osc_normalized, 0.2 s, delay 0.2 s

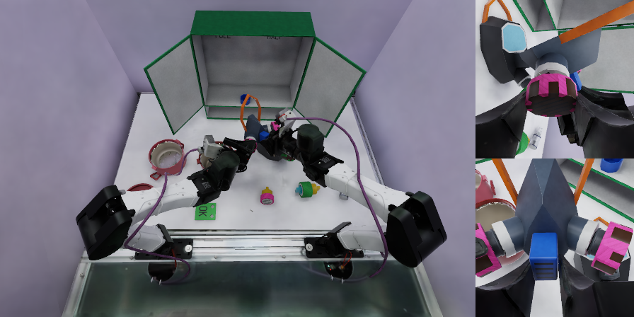R 342 -63 191, 71 65 -28, 65 -75 -11, 24. L 304 -1 203, 92 -29 -25, 16 -30 94, 52. Camera -107 37 850, 49 0 -87, -1 -100 0

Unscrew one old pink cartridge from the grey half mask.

[0.002, 0.003, -0.007, -0.006, -0.006, 0.005, 1.00, -0.032, 0.006, 0.008, 0.000, 0.000, 0.000, 0.73]
